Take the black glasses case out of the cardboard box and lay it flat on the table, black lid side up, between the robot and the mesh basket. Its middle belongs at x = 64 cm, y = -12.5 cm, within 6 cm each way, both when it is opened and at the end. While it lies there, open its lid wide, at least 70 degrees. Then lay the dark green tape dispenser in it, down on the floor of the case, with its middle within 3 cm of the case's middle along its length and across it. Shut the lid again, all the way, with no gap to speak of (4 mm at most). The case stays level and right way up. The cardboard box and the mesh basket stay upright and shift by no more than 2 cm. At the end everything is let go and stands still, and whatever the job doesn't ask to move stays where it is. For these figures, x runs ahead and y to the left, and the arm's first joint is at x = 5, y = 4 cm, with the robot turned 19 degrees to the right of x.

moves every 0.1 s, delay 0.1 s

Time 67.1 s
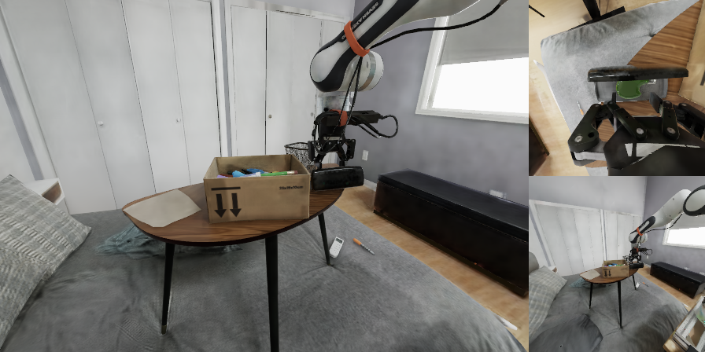C518 R547552419500600491402499482067e605448326

R509474461505500499500
R511487456505500499500
R510496459505500500500
R510500465505500500500
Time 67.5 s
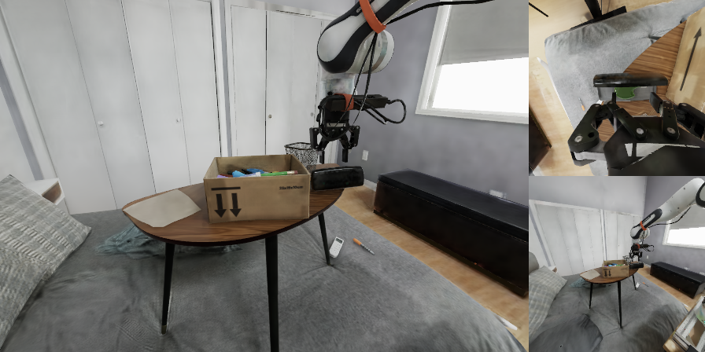C518 R547547412501600495402500480067e610444320

R510501470505501500500
R509500476504501501500
R507502480503502501500
R506504483
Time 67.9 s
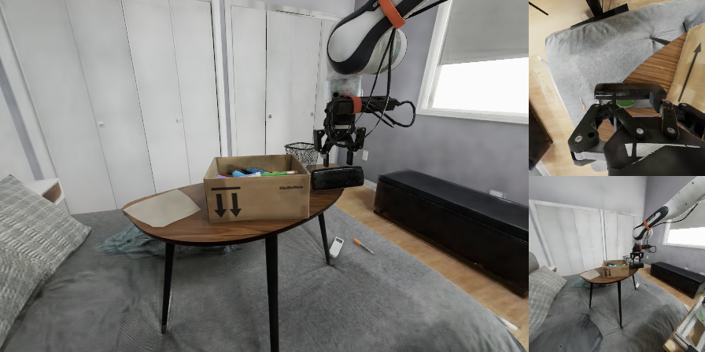C518 R549548407501600498402500480067e614442316

R506506485
R505508486
R504506487
R503503489
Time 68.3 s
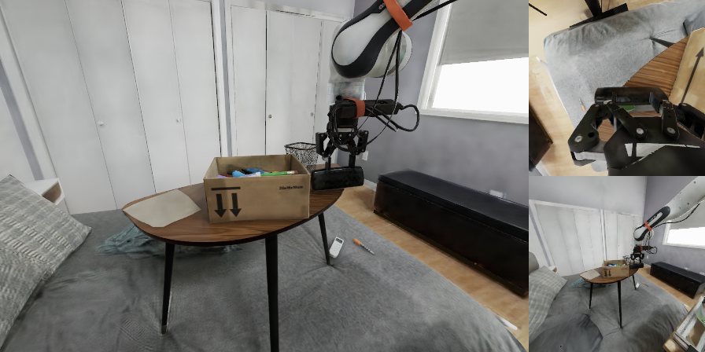C518 R549550405500600499402500480067e615441315

R503500490
R503499491
R503499491
R503499491
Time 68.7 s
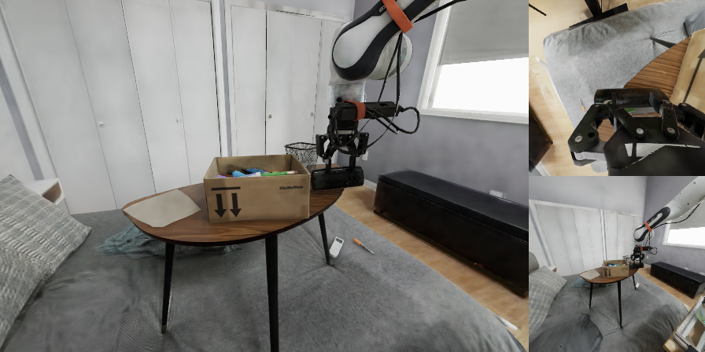C518 R550551405500600499402500480067e616441315

R503498492
R502498494
R501498497
hold
